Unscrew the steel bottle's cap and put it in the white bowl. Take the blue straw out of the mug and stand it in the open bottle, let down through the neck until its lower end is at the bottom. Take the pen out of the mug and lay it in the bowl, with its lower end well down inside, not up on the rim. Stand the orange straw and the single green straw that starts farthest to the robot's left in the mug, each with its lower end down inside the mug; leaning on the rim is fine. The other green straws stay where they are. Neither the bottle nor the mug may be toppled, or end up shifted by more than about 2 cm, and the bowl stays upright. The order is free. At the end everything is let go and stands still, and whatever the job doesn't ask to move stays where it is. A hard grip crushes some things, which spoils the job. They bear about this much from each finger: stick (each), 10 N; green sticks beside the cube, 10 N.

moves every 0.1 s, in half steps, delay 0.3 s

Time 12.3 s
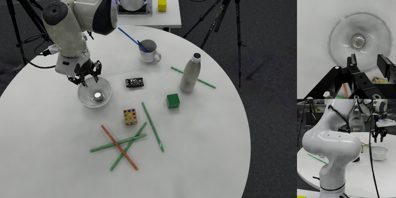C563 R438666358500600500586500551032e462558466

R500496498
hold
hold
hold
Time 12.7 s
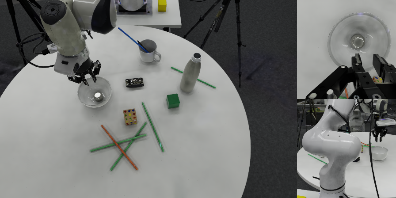C563 R438668357500600500587500550028e462558466

R500500506500498498500e499496504
R497494528502498492500e499486514
R495486561506496485500e498470532
R494476589505496479500e499456551
R504472608505494472500e502448566
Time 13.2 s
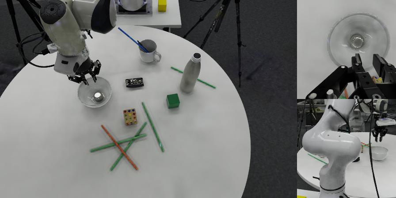C563 R439669359502600501586497551028e462556468

R514472623501494465500e505446578
R524468628496494460500e507446586
R534462626488494458500e512448594
R546458619482496456500e516454599
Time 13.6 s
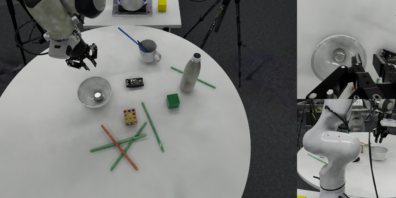C563 R439663381522597506582478553028e462547480

R558456607476498455500e520460600
R559456593471500458500e523470597
R557458576468502463500e525476589
R555460559467504469500e525484582
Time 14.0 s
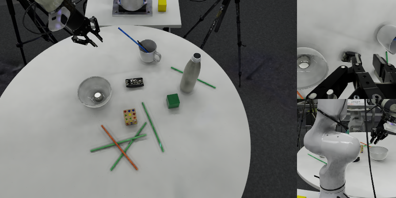C563 R448654406553585496569459559028e464538498

R547466545471504476500e520490569
R533474531478504482500e516494549
R519484515486502490500e510498527
R507496506495500497500e504500509
